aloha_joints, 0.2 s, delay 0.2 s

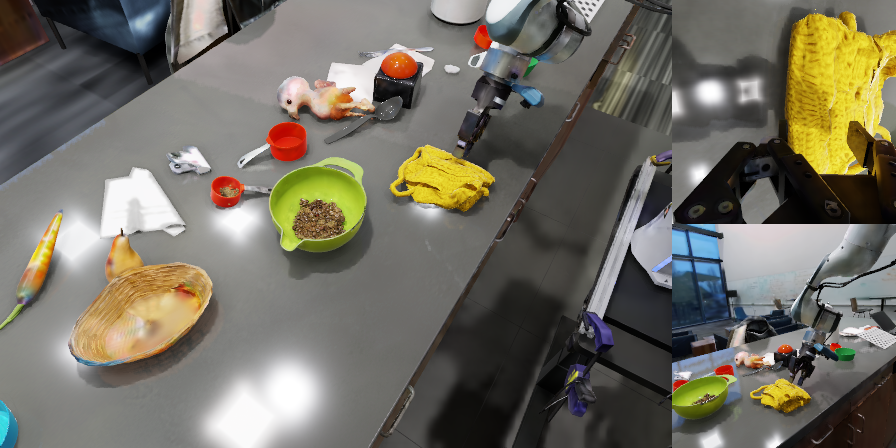R joints 7 6 -11 -142 54 132 -46, 458 70 46, 3 57 -82, 3 82 57, 56. Camera 292 832 743, 33 -51 -80, -84 -55 0
[0.117, 0.097, -0.198, -2.474, 0.942, 2.311, -0.796, 0.63]

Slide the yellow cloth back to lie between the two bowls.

[0.066, -0.108, -0.246, -2.455, 0.732, 2.139, -0.607, 1.00]
